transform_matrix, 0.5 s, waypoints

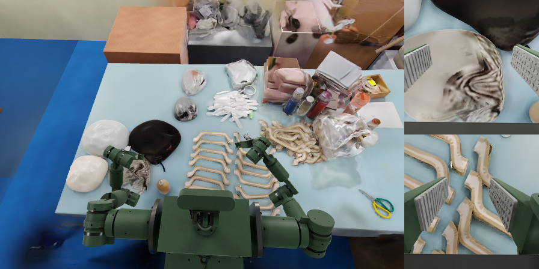R 533 -202 122, 42 17 -89, 35 -94 -2, 49. L 399 437 137, 32 0 -95, -2 -100 0, 85. Camera -94 1 1350, 48 3 -88, 5 -100 -1
right matrix: 0.836 0.351 0.423 0.533 0.305 -0.936 0.175 -0.202 0.457 -0.017 -0.889 0.122; gripper: 0.049
left matrix: 0.946 -0.019 0.322 0.399 -0.019 -1.000 -0.003 0.437 0.322 -0.003 -0.947 0.137; gripper: 0.085

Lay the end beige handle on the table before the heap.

right matrix: 0.774 0.453 0.441 0.609 0.392 -0.891 0.228 -0.130 0.497 -0.004 -0.868 0.078; gripper: 0.051
